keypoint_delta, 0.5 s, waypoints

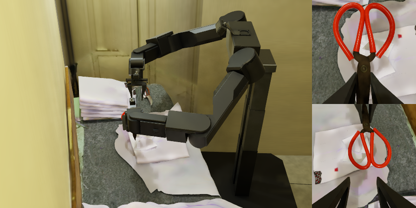R -90 1063 1533, 0 78 -63, -100 0 0, 44. L -96 1108 1365, -5 83 55, 99 -2 12, 22. Base. Camera 1251, 0 58 81, 100 0 0

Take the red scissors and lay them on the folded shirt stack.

R492501493505500501496500501 L496492526491501497534500506 B500500500
